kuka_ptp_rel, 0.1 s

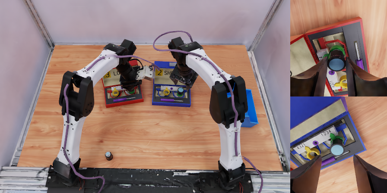R joints 23 122 109 -67 16 54, 407 -150 102, 27 -19 -94, -53 -85 2, 55. L joints -25 129 112 -64 21 68, 414 87 68, -1 -39 -92, -100 7 -2, 29. Camera -184 -10 942, 53 3 -85, 3 -100 -2

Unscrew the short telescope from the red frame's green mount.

R: GRIP(55.8)
L: PTP_REL {A1 -0.03, A2 -0.45, A3 -0.88, A4 2.01, A5 -0.33, A6 -1.93}
L: GRIP(11.9)
